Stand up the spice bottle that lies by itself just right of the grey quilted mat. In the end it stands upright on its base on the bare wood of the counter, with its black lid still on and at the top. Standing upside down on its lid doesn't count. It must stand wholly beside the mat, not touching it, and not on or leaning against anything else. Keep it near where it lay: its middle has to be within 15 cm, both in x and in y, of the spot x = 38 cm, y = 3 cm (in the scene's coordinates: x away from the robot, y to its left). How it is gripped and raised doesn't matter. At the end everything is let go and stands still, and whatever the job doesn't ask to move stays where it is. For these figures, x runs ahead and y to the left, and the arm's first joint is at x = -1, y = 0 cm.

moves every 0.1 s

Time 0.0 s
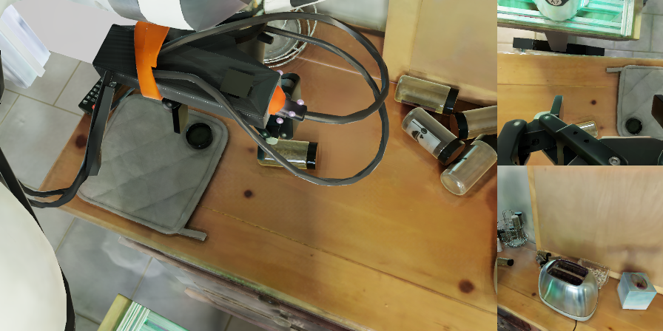C563 R476632324482596478407491537087e452566228

R503505504503492501500
R506511508505485502500
R510519514508478503500
R514526517508475503500
R516530519509474503500
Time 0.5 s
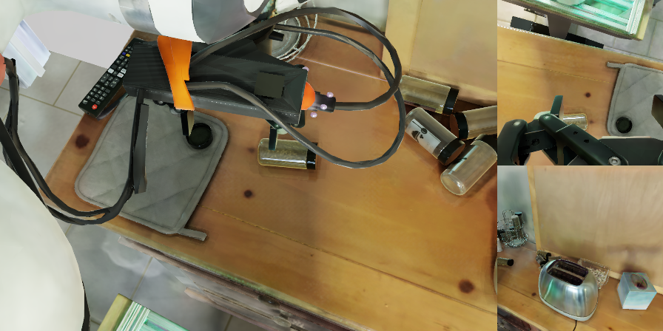C563 R478636328483597482402486517087e453565228

R517532520509473503500
R517532521509473503500
R517531521509473503500
R517531521509473503500
R517531521509473503500
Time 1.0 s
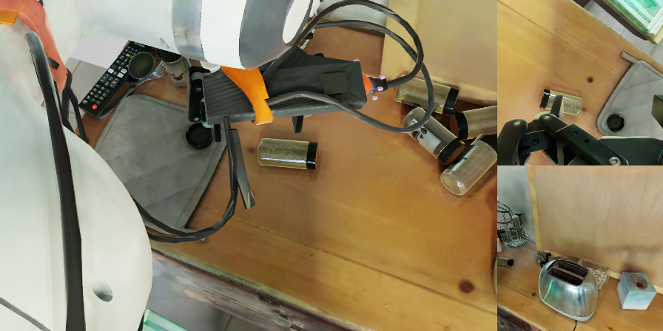C563 R484648336483598488403481483087e458563232

R516532521509472503500
R516532521509472503500
R515532521509472503500
R515533521509473503500
R514533520509473502500
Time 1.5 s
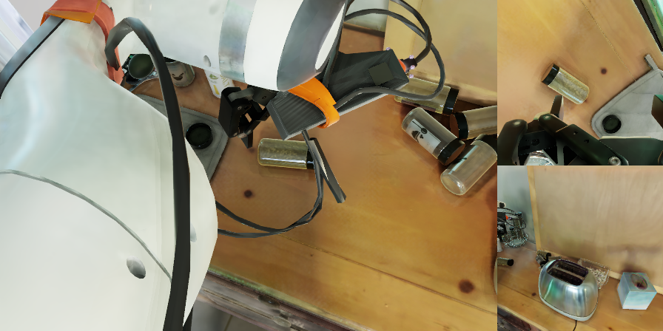C563 R489660343482598493415481451087e463561238

R514534520509473502500
R512534519509472502500
R511535519509472503500
R509536518509473503500
R506535518509474504500
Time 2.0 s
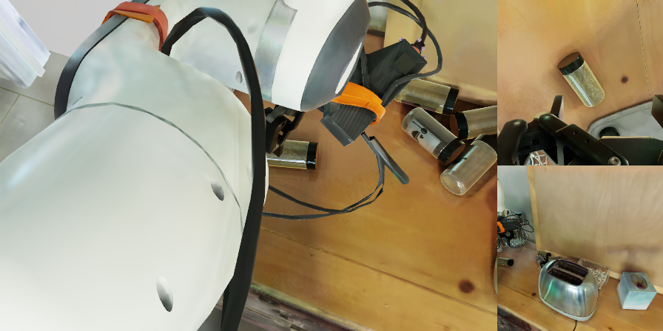C563 R494672349481598498437486423087e467560246

R503526514507481504500
R500523512507482504500
R499519511507483504500
R498518510507483504500
R498516508507484503500
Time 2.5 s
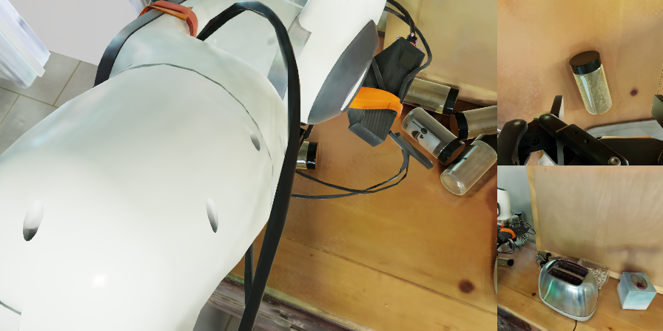C563 R494681352478598500457490411087e470559253

R497514507507485503500
R497512507507486503500
R497511506506487503500
R497510505507484503500
R497510505508482504500
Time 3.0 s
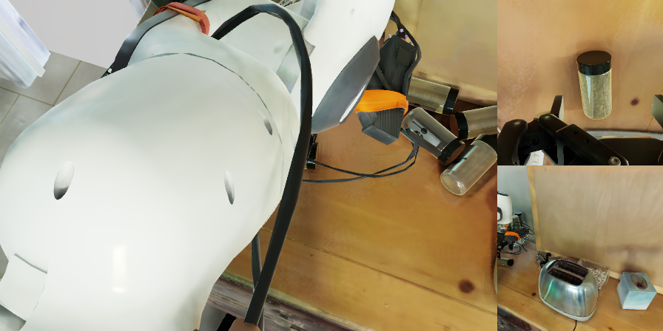C563 R494685353476597501474495404087e471559256

R497508505507484504500
R498506504506489503500
R498503504504494502500
R498501504503497501500
R498501504503499501500
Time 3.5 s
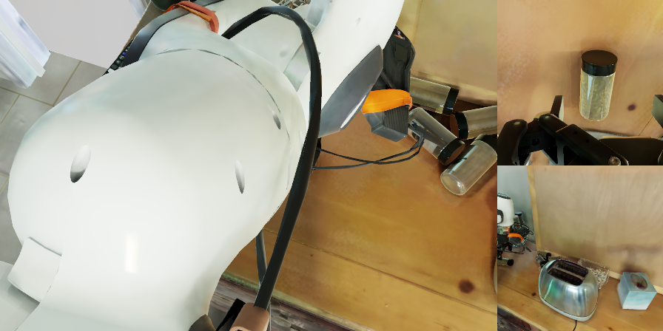C563 R493687353474596502485498401087e472559258

R498500504
R499500502
hold
hold
hold
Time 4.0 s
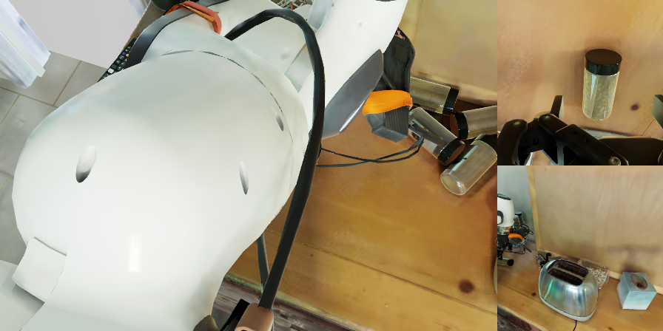C563 R493687354473596504485500401087e472559258

hold
hold
R496514501
R493529502500502500500
R493529501
R494535501
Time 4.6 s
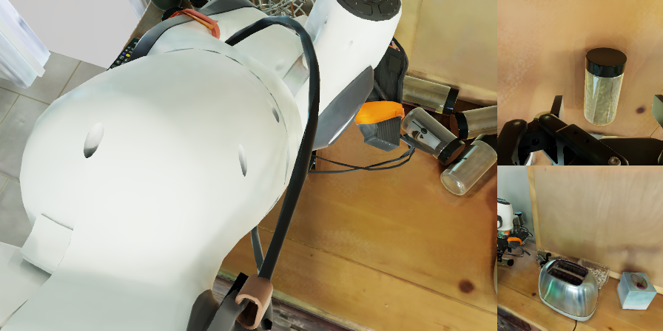C563 R491692354472596506484501401087e472560261

R494536502498502500500
R495532503
R497527502
R499519502
R500512503
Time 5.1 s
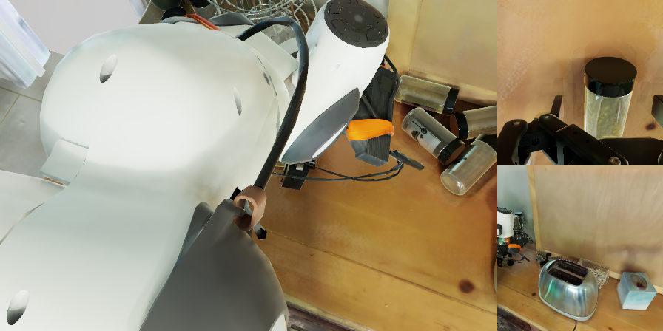C563 R489702354472596505482500402087e472560269

R500506503500500499460
R500503503500500499460
R500502502500500500460
R499502502499500500460
R499502501499500500460
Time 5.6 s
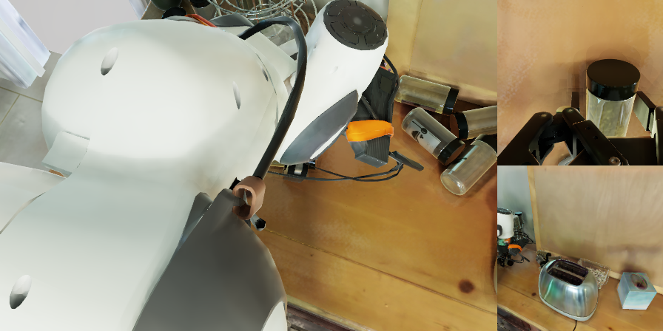C563 R489702354472596506481501402052e472560270

R500502501499500500460
R500502501499500500460
R500502501499500500460
R500502501499500500460
R500502501499500500460
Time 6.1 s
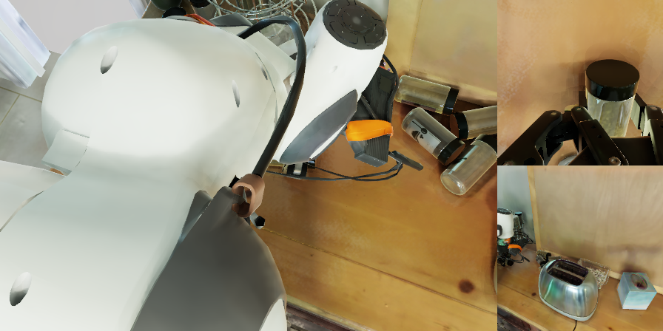C563 R489702355472596506482501402043e471560270

hold
hold
hold
R501502499
R501494499499500497490
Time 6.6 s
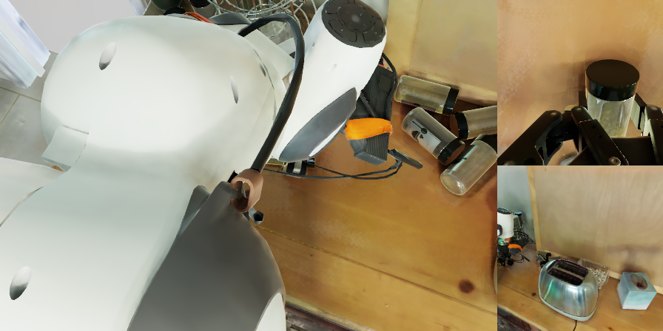C563 R489703355472596506482500402043e471560270

R501486498498500494490
R503475498497500486490
R504464497497500479490
R502466497499501483490
R500471497501501490490
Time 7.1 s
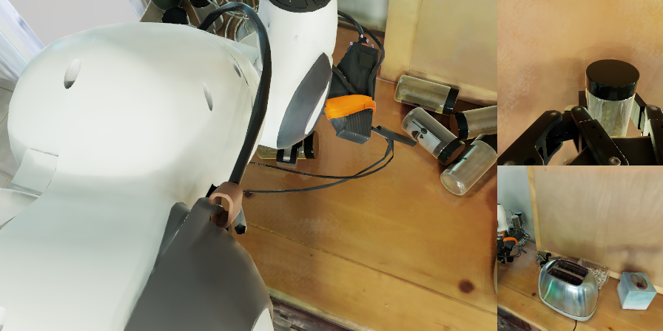C563 R489698356489599500483498402043e470560267

R501479493502501496490
R504486491502501498490
R504489491
R502489491
R500489494
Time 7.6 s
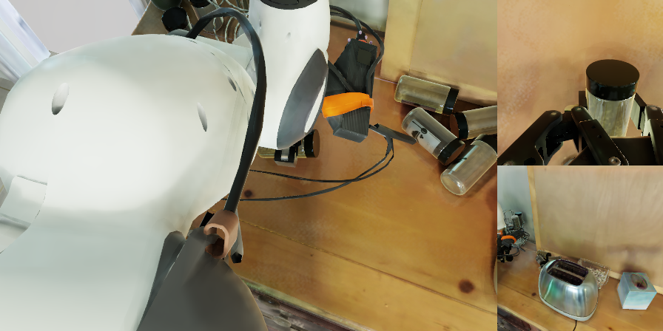C563 R490696355492600500482499402043e470559263

R499489496
R499492498
R500495499
hold
R501502501
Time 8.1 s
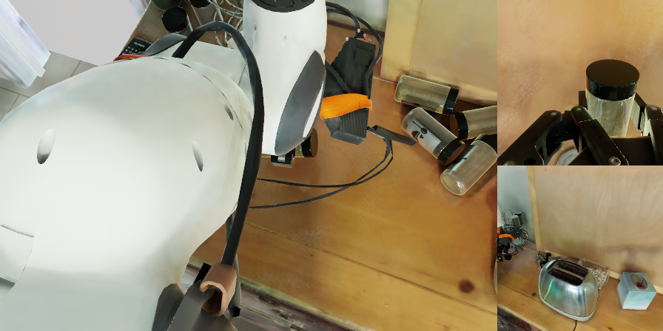C563 R489693354492600502482501402043e470559258

R502503501
R502503502
R502503502
R501503502
R501503502
R500502503
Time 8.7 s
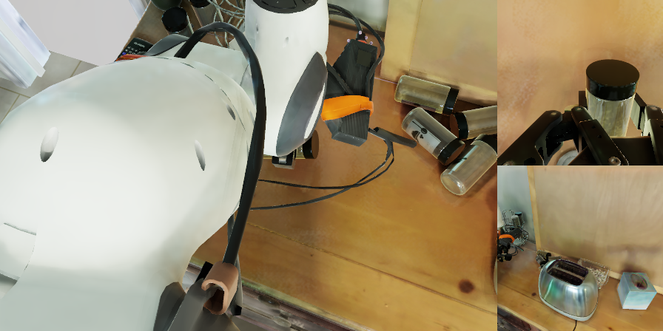C563 R490693354492600502481500402043e470559259

R500501503
R500500504
R500499504
R500499503
R499500502
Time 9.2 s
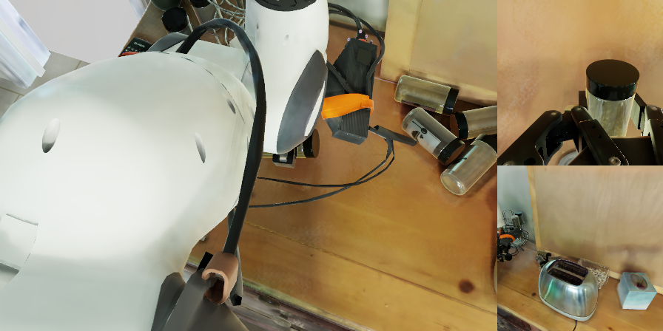C563 R490693354492600502482500402043e470559260

hold
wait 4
R504496499499500492490
R507493497497500484490
R508490496496501477490
R506487495496502475490
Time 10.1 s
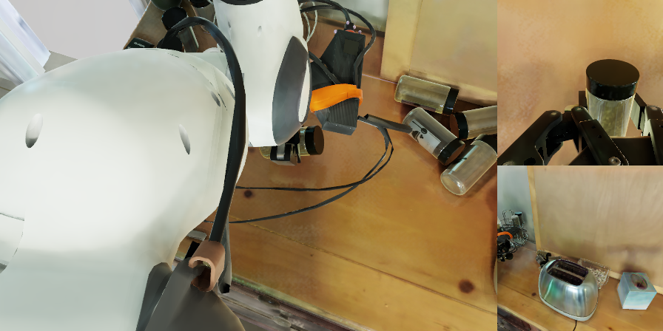C563 R492693354507600499484500401043e469559260

R506486492496502474490
R508484491496502473490
R510484491496503473490
R511485492496503472490
R511487493497503472490
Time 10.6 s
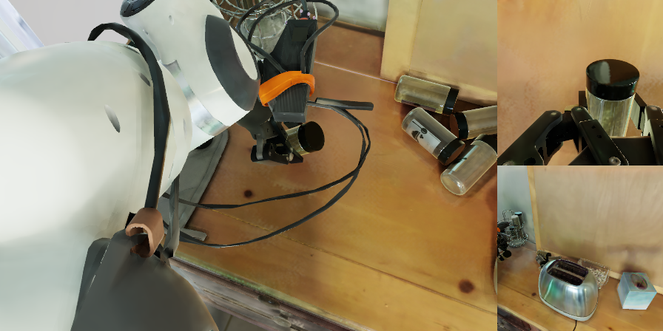C563 R494689352540592493484499401043e465559261

R510489494497502472490
R509493496496502472490
R508496497496502472490
R507499499496503472490
R505501500496502472490
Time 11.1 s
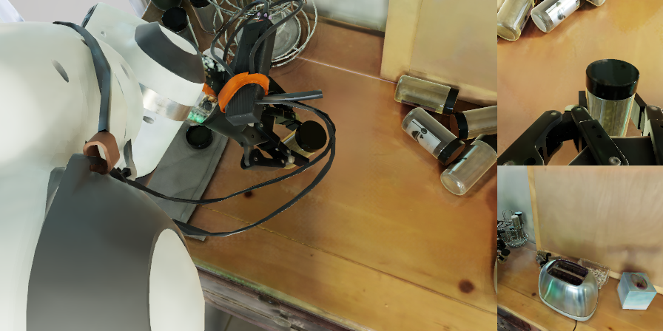C563 R497687350568572488483500401043e462560268

R503504501496502471490
R502505502496502471490
R500508503496502471490
R500510504496501472490
R499509504498501480490
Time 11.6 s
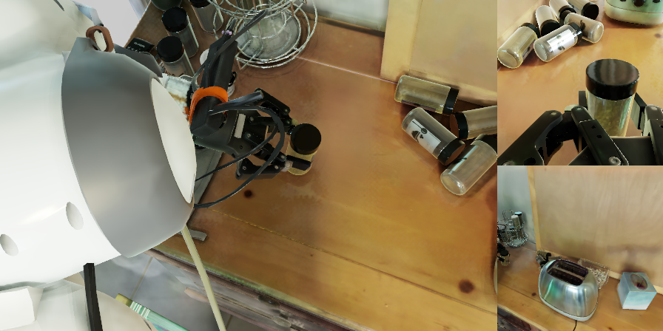C563 R498688349588544484483499402043e459565287

R499509504498501482490
R500506503498501483490
R500502503499501486490
R498504502500501490490
R498504501501501494490
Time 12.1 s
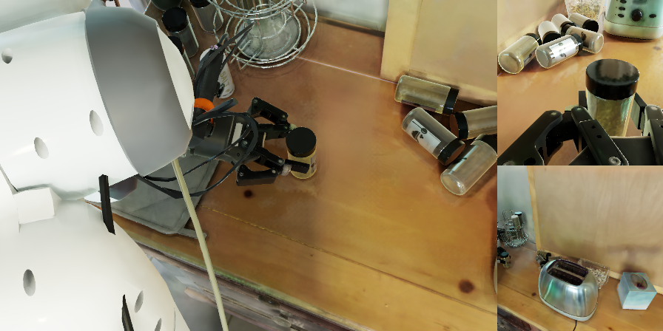C563 R497692350594529483482499402043e457572300

R499502501501501496490
R500502500
R500502500
R500502500
R500502499
R500502499
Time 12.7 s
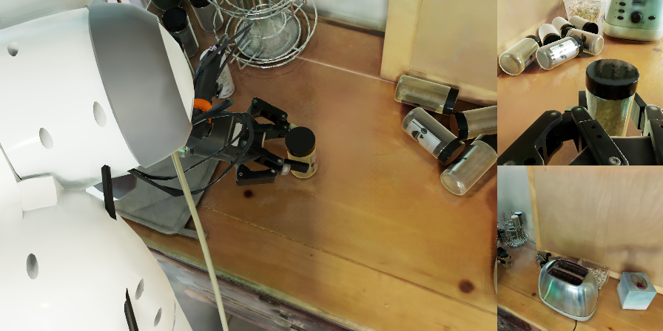C563 R497692350594528482482499402043e456573302

R500502499
R500502499
R499502499
R499502499
R499502499
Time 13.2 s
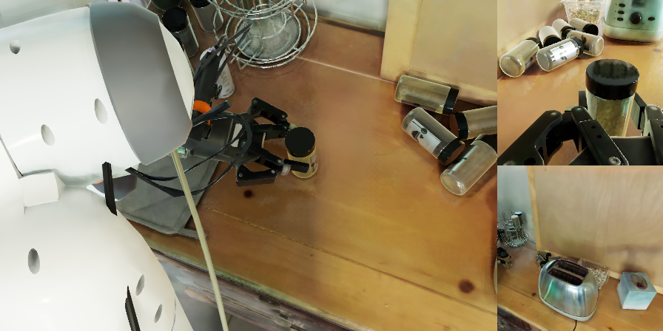C563 R498692350595526482482500402043e456574303

R500502499
R500502499
R500502499
R500502499
R500502499
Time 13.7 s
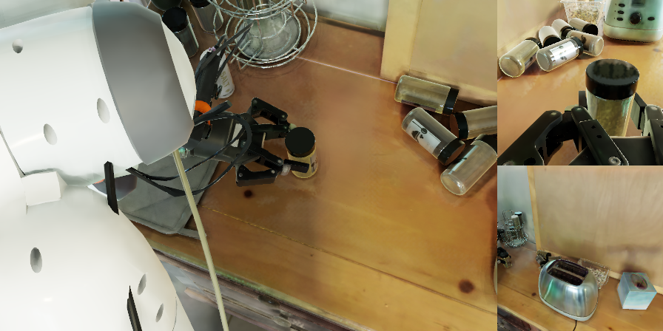C563 R498692350595526482482500402043e456574303

R500502499500500501522
R500502499500500501522
R500502499500500501522
R500500499500500501516
R500498499500500500508
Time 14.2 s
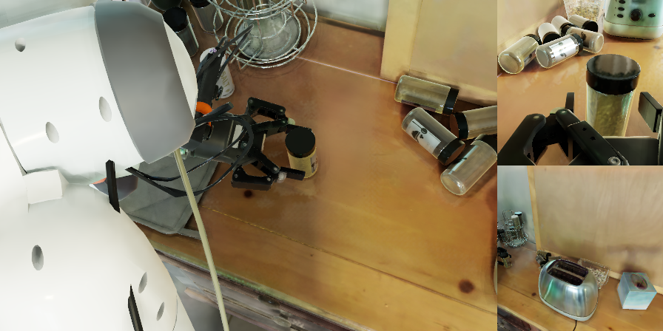C563 R497693350595527482482500402066e456574303

R500497499
R500497499
R500497499
R500497499
R500497499
R500497499
R500497499
R490491501500500500521
R480485503500500500521
R468469505500500500518
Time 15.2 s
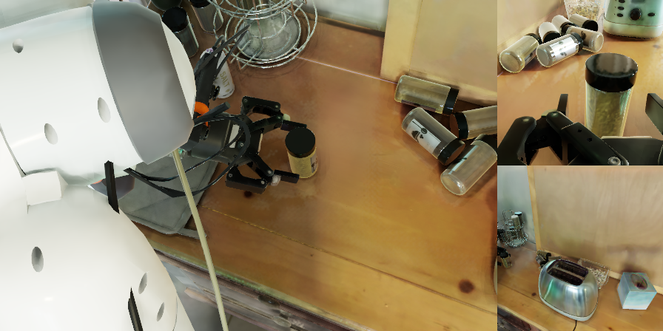C563 R495692350594528483482500402082e456573302

R459452507500500499509
R460440507
R466435506
R479451503
R490469501
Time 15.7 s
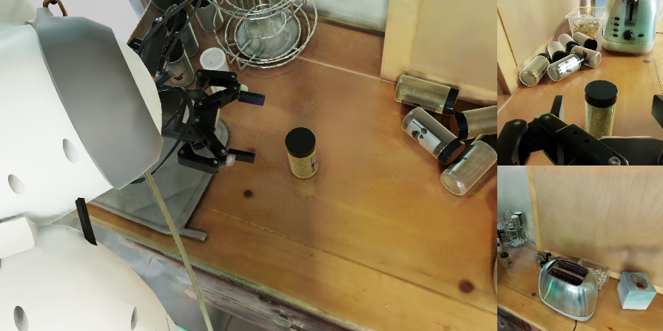C563 R483675353595527484483502401087e453569294

R497485499
R500494498
R500496498
R500497498
R499497499
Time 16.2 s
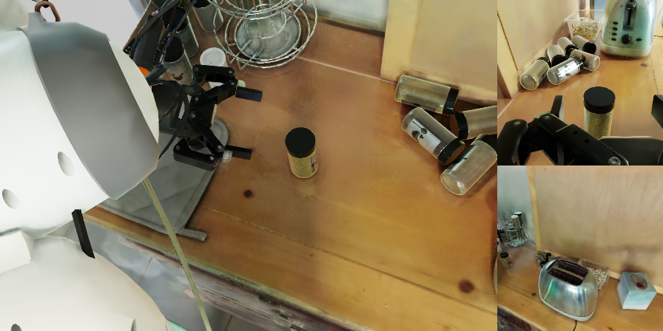C563 R483673353595527483482501402087e453568291

R499498500
R499498501
R499498502
R499499502
hold
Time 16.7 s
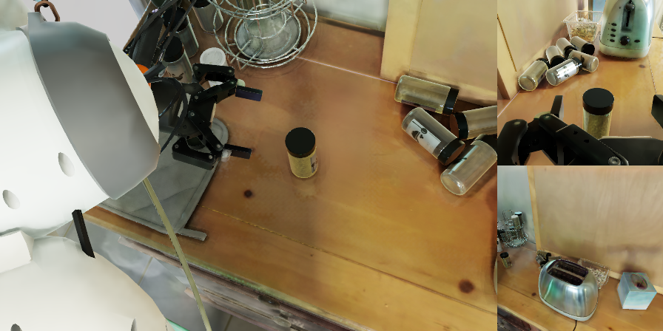C563 R483673353595527483482500402087e453568291

hold
hold
hold
hold
hold
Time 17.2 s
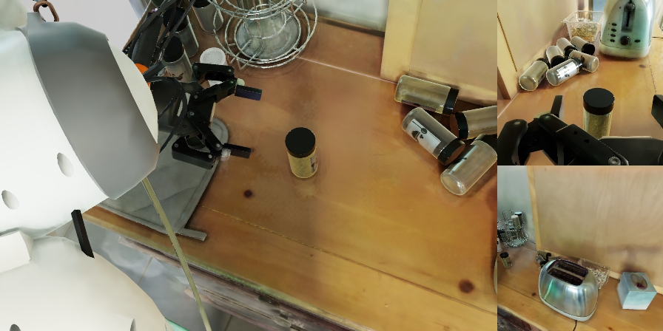C563 R483672353595527483482500402087e453568291

hold
hold
hold
hold
hold
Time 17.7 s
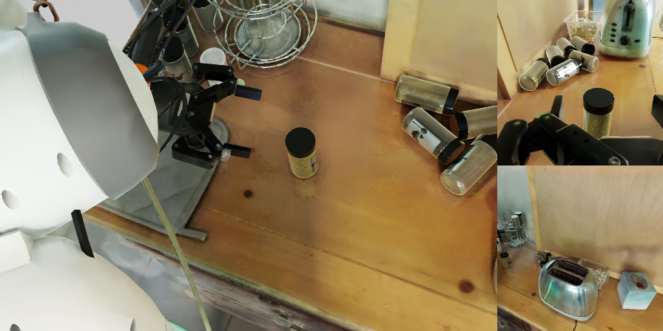C563 R483673353595527483482500402087e453568291

hold
hold
hold
hold
hold
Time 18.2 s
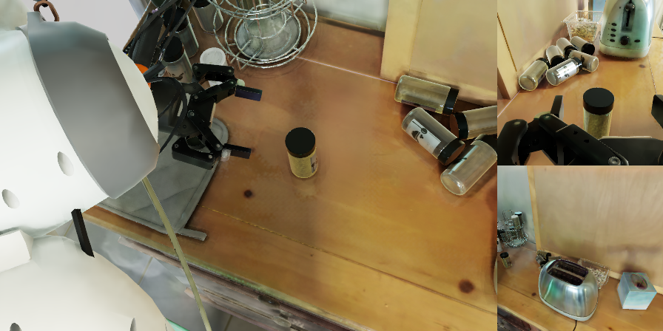C563 R483673353595527483482500402087e453568292

done
